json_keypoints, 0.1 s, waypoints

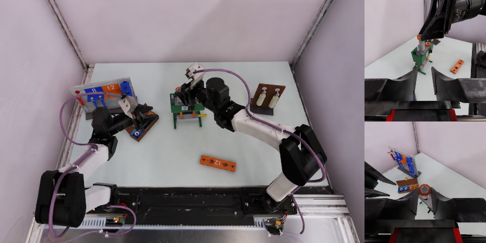R 380 35 256, 67 72 -16, 73 -68 -2, 34. L 302 144 220, 54 -84 0, -84 -54 0, 39. Camera -179 16 960, 51 2 -86, 1 -100 -1
{"right": {"points": [299.7, -51.4, 275.5, 360.7, 53.8, 256.9, 399.9, 17.2, 256.0]}, "left": {"points": [237.2, 245.0, 221.0, 277.6, 128.3, 220.3, 326.8, 160.0, 220.5]}}

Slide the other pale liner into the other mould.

{"right": {"points": [299.0, -53.8, 270.9, 372.2, 39.7, 251.4, 386.9, 26.1, 251.1]}, "left": {"points": [236.7, 244.9, 221.9, 277.5, 128.4, 221.0, 326.1, 159.8, 221.3]}}
